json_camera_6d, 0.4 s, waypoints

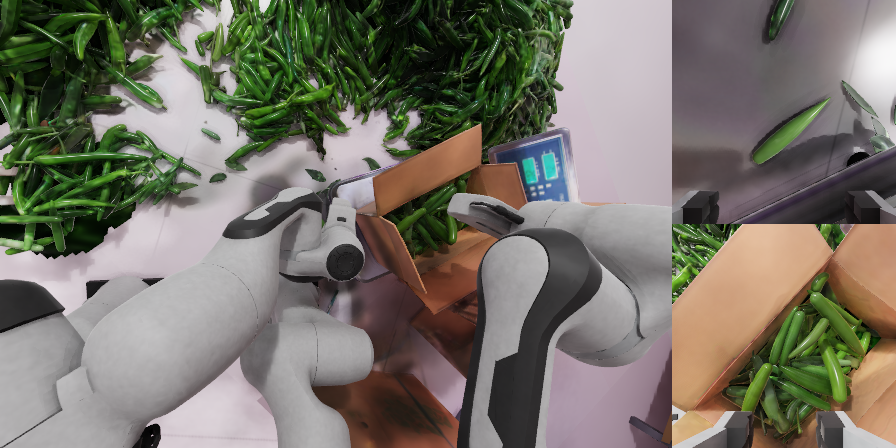R 258 -3 496, -27 -12 96, 88 37 29, 35. L -9 24 754, -9 -16 98, 16 -98 -14, 70. Camera 826, 27 11 -96
{"right": {"position": [0.258, -0.003, 0.496], "rotation": [0.383, -0.924, -0.003, 0.883, 0.365, 0.295], "gripper": 0.035}, "left": {"position": [-0.009, 0.024, 0.754], "rotation": [-0.983, -0.146, -0.115, 0.162, -0.976, -0.143], "gripper": 0.070}}

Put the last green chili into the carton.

{"right": {"position": [0.258, -0.002, 0.496], "rotation": [0.384, -0.923, -0.003, 0.883, 0.366, 0.295], "gripper": 0.036}, "left": {"position": [-0.051, -0.001, 0.767], "rotation": [-0.960, -0.193, 0.202, 0.175, -0.979, -0.105], "gripper": 0.074}}
